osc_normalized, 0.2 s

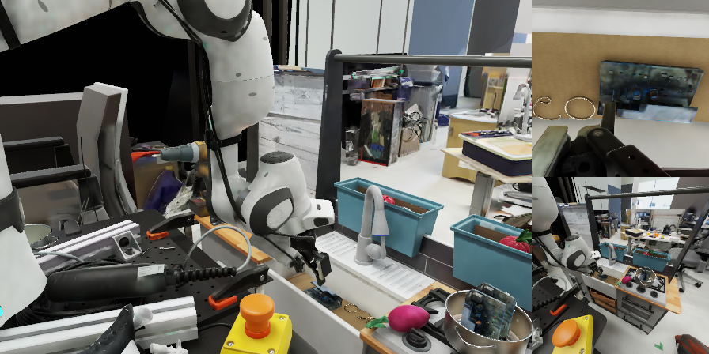R 611 55 -14, 32 3 -95, -11 99 0, 72. Camera 70 -558 512, 53 79 -31, 83 -56 0

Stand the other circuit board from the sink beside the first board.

[0.000, 0.000, -0.012, -0.002, 0.002, 0.003, -0.60]
